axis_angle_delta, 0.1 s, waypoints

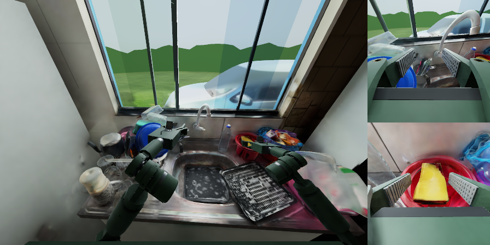R 688 -429 117, 86 -4 -51, -5 -100 0, 81. L 606 31 303, 93 -25 -27, -26 -97 0, 60. Base. Camera 104 0 631, 85 0 -53, 0 -100 0

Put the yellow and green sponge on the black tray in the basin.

right position: 0.0 -0.1 -0.2; rotation: -0.25 0.69 -0.68 0.8; gripper: 7.7
left position: 0.1 0.0 0.0; rotation: -0.47 0.60 0.65 0.1; gripper: 6.0
base: 0.0 0.0 0.0
